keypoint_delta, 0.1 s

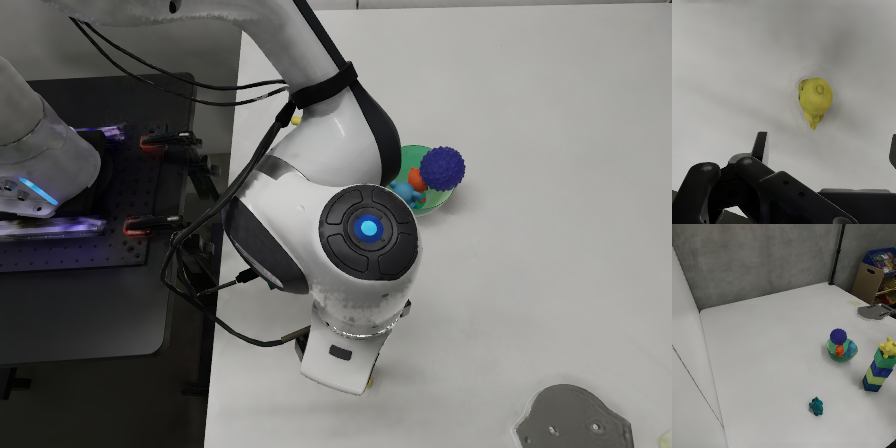R 21 601 133, -1 100 1, 90 0 44, 88. Camera 789, 0 89 46, 100 0 0

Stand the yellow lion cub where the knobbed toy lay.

R501501499497501498505500502
